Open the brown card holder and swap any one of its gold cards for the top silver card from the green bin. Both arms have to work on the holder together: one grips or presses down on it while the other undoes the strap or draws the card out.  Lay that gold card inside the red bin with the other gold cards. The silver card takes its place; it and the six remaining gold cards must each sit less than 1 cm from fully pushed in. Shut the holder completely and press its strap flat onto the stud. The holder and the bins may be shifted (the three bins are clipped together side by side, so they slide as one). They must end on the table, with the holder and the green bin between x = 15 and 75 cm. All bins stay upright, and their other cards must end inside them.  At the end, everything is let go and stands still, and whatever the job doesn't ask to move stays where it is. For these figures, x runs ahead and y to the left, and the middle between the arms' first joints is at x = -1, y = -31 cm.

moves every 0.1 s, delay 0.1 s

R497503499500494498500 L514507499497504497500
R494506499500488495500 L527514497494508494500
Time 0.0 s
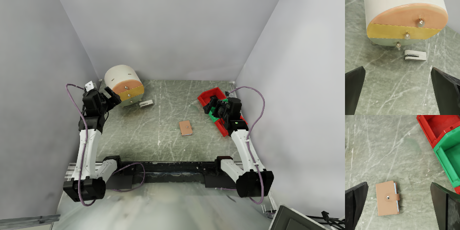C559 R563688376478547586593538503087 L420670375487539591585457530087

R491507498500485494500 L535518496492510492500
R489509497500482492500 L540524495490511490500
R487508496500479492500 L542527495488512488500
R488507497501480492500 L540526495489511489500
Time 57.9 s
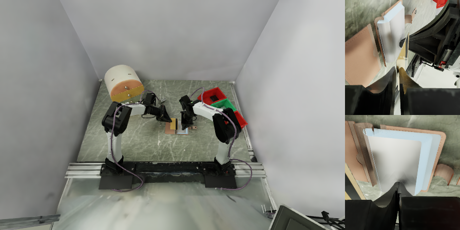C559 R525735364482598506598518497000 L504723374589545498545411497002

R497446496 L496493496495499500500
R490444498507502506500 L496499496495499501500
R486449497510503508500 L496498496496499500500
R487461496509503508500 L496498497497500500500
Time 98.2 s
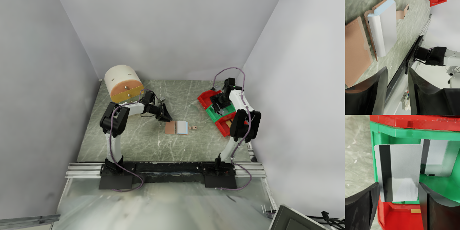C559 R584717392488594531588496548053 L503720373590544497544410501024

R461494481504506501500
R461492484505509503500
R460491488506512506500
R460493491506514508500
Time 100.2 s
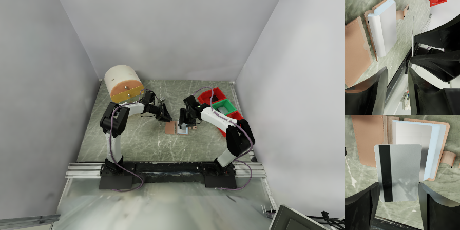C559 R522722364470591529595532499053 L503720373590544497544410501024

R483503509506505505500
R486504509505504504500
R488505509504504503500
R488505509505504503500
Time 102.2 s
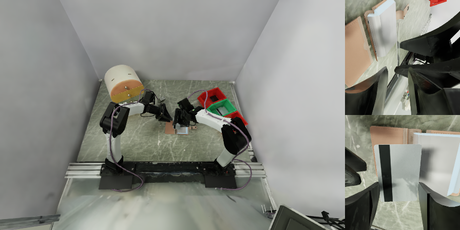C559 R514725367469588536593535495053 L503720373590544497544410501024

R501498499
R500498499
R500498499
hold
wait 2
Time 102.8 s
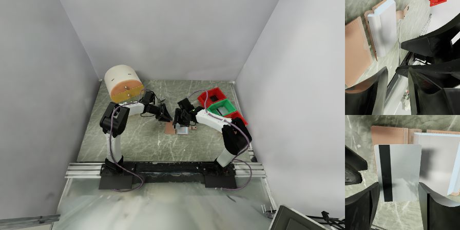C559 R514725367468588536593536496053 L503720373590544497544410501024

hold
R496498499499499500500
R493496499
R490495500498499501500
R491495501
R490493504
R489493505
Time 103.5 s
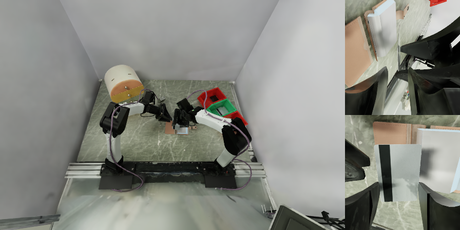C559 R513724366468588535593536496053 L503720373590544497544410501024

R487493504
R486494504498500502500
R489498504
R493501503
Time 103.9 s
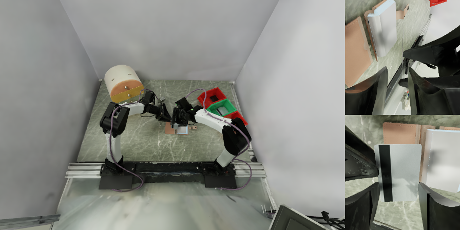C559 R510721366466587536593538497053 L503720373590544497544410501024

R495503503
R495502503
R495502503
R495502503
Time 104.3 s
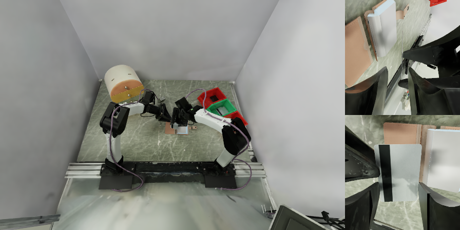C559 R510721366467587536593537496053 L503720373590544497544410501024

R495501503
R497500501
hold
hold
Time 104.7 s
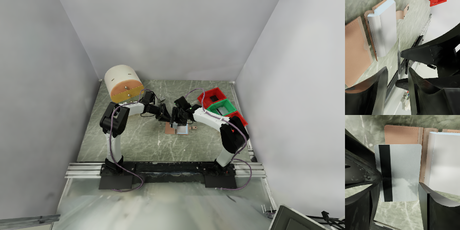C559 R509722367467588535593537495053 L503720373590544497544410501024

hold
hold
hold
hold
L500500500500500500476
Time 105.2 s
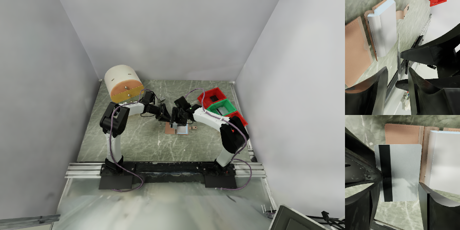C559 R509722367467588534593537495053 L503720373590544497544410501024

L500500500500500500476
L500500500500500500486
L500500500
hold
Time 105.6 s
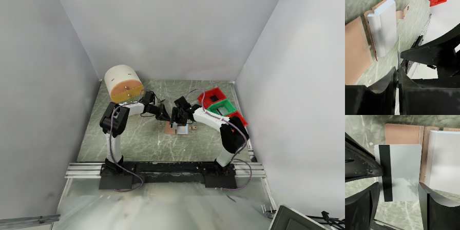C559 R509722367467588534593537495053 L503720373590544497544410501000

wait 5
R500500501501500500514
R500500500501500500509
R500500500500500500506
hold
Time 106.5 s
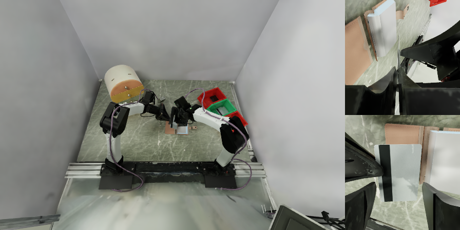C559 R509722367467588534593537495062 L503720373590544497544410501000

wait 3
R504490494
R508481488
R518483487495497496500
R527487488491496492500
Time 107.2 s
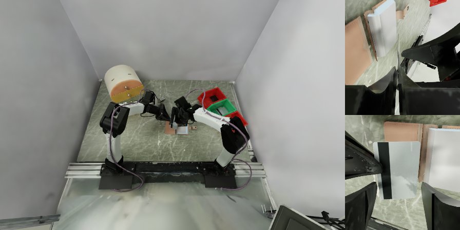C559 R510720365467588533593537495062 L503720373590544497544410501000

R533500493486494489500
R538512493482492486500
R535527492481491485500 L500507500
R528533488482491486500 L500513500
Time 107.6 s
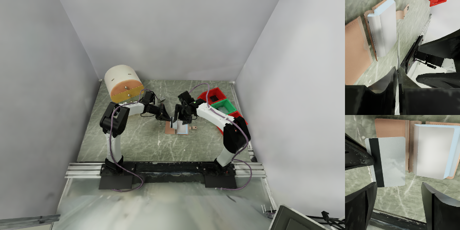C559 R517717367472593526595530494062 L503720373590544497544410501000

R521530487485491489500 L500517500
R513523490490493493495 L499520499500499500500
R507517494494495496495 L499520497
R504515496496496498492 L499517497
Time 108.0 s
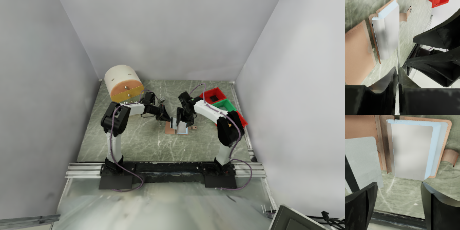C559 R522725365480597512598521496059 L504723374590544497544410501000

R503515497497497498492 L500514499
R503516498497497498492 L500513500
R503517498498498498492 L499513498
R503518498498498498492 L499514497
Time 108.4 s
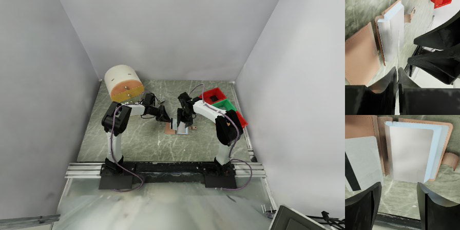C559 R522728365481597511598520497048 L504725374590544498544410500000

R503516497498498499492 L499513497
R505515495497498498492 L499512497
R506515493497498498492 L499510497
R507514492496498497492 L499509497
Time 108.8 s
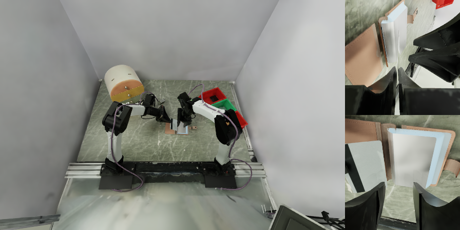C559 R521728367479597513598521497035 L504727374590544498544410499000

R507514492496498497492 L499508497
R507513491496498497492 L499508497
R506512492496498498492 L499507497
R505508494497499498492 L499505498
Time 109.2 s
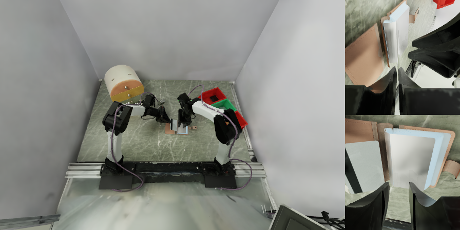C559 R522731365481598510598519498025 L503728373590544498544410501000

R502503498499499499492
R501500499500500500492
R500499499500500500492
R500499499500500500493
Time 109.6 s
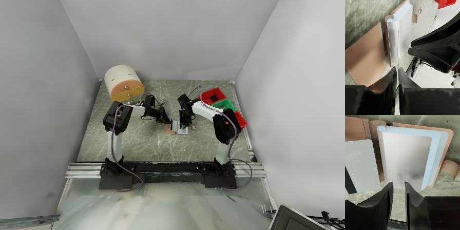C559 R522732365482598509598518498013 L503729373590544498544410501000

R500498500500500500495
R500498500500500500495
R500498500500500500495
hold
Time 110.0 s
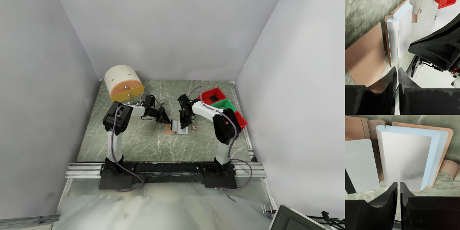C559 R522732365482598509598518498002 L503729373590544498544410501000

hold
hold
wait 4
R499498501
R499498501
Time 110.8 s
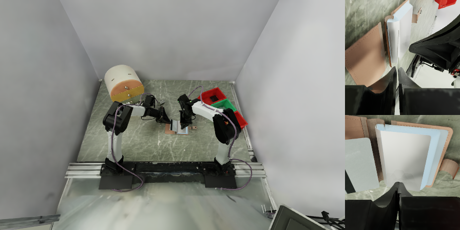C559 R523732364482598508598518498000 L503729373590544498544410501000

R499498502
R499498502
R500503502 L502502500
R500507502500500500500 L503504500500500499500
R501510502 L504505500
R501510502500501499500 L504505499
R501513501 L503504499
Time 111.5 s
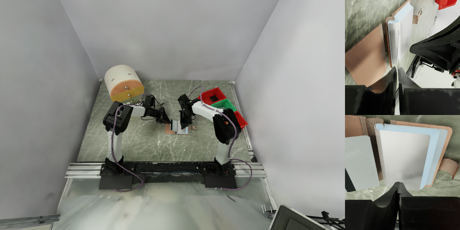C559 R523732364482598508598518498000 L503730373590544498544410502000

R502516501 L502502500
R502518500499501498500 L502501500
R503521499498501497500 L502501500
R504519498498501497500 L502501500
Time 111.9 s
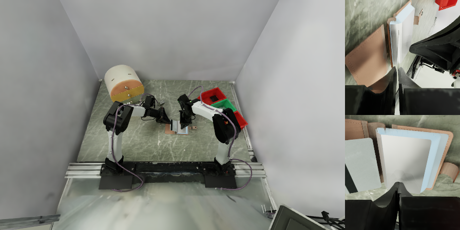C559 R522733365482598509598518498000 L503730373590544499544410501000

R504516497 L502501499
R503513498
R503512498
R503511498
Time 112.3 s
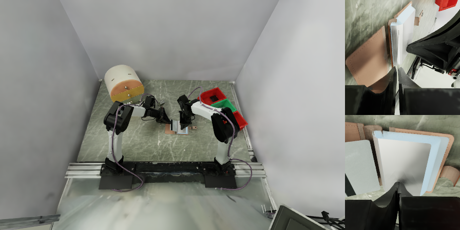C559 R522735365482598508598518498000 L504730374590544499544410502000

R504511497
R503510497
R503510497
R503509497
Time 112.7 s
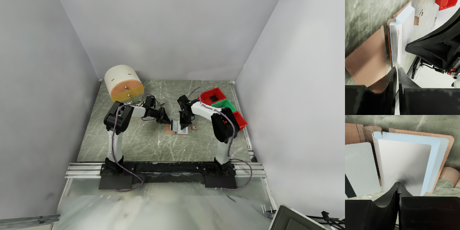C559 R522735365482598508598518498000 L504730373590544499544410501000

R504509498
R504509498 L501501499
R504509498 L503502498500501499500
R504509498 L502502499
R504509498 L502502499
R504509498
R503509497
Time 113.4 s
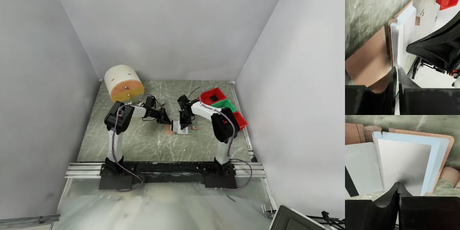C559 R522735365482598508598518498000 L505731373590544498544410501000

R503509497
R503509497
R504509498
R504509498
R504509498 L500499499499501500514
R504509498 L500499499499501500507
R504509498 L500499499499500500506
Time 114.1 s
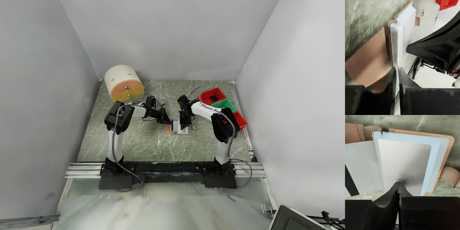C559 R522735365482598508598518498000 L505731373590543498543410501006

R504509498
R504509498 L500498499
R504509498
R504509497
